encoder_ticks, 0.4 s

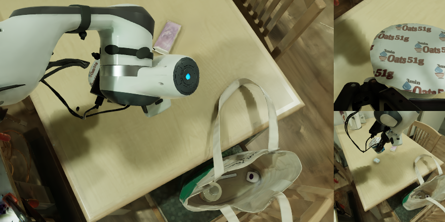R joints -14 26 5 -108 27 107 21, 527 28 184, -31 53 -79, 72 67 17, 79. Camera 486 -347 1032, 14 25 -96, 88 -47 0
1890,2343,2103,814,2360,3263,2288,79

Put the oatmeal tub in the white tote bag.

1872,2390,2061,922,2250,3359,2148,40
